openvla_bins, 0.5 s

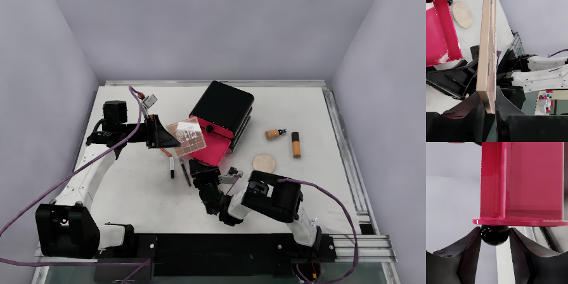R -70 84 966, -22 -78 58, 16 56 81, 31. L -116 0 818, 93 -7 36, 36 -5 -93, 12. Camera 965, 0 -51 -86

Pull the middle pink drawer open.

127 131 126 127 127 127 80 128 128 128 128 128 128 0
